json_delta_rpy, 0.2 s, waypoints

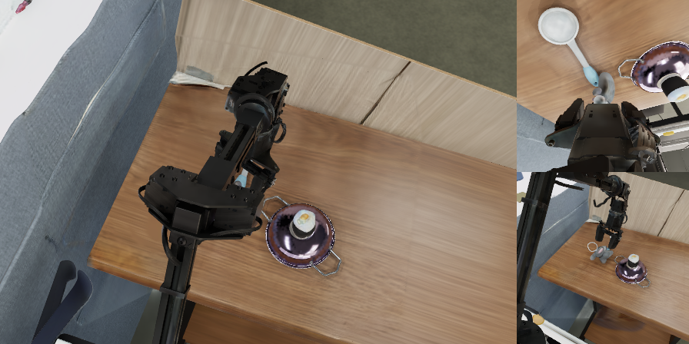R 357 30 64, -49 10 -87, -35 -93 9, 56. Camera 4 -121 894, 41 14 -90, 33 -94 0

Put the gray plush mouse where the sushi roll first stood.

{"arm": {"position": {"x": -16.0, "y": 4.5, "z": -18.7}, "rotation": {"roll": 0.1, "pitch": 1.4, "yaw": 0.6}, "grip": 1.00}}
